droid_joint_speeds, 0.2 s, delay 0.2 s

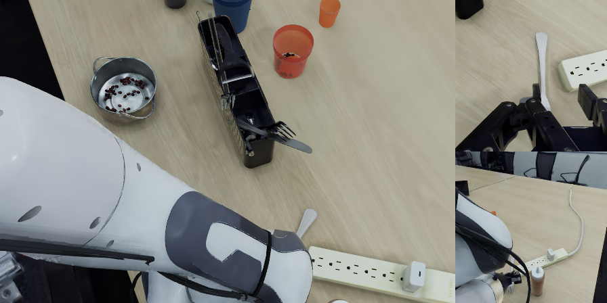R joints -7 16 -3 -144 114 151 15, 496 -44 84, 56 34 -76, 66 -73 16, 45. Camera 351 -242 998, 13 40 -91, 95 -31 0

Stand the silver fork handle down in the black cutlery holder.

[0.00, 0.32, 0.06, 0.19, 0.29, -0.04, -0.27, 0.70]
